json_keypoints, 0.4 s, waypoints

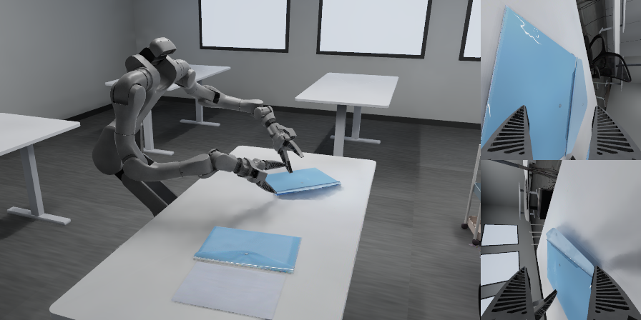R 524 90 92, 57 70 -43, -26 -34 -90, 119. L 539 333 77, 65 -49 -59, 47 -35 81, 118. Camera 982 -1666 838, -32 88 -34, 94 34 0
{"right": {"points": [455.2, 6.5, 143.2, 542.3, 113.8, 154.8, 505.6, 66.9, 29.0]}, "left": {"points": [461.6, 391.1, 148.1, 571.6, 308.2, 133.4, 506.5, 357.2, 21.4]}}

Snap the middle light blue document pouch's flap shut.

{"right": {"points": [498.4, -0.3, 142.3, 591.5, 101.9, 156.4, 552.9, 58.8, 28.9]}, "left": {"points": [461.9, 391.5, 142.8, 572.3, 308.5, 128.4, 505.9, 357.7, 15.4]}}
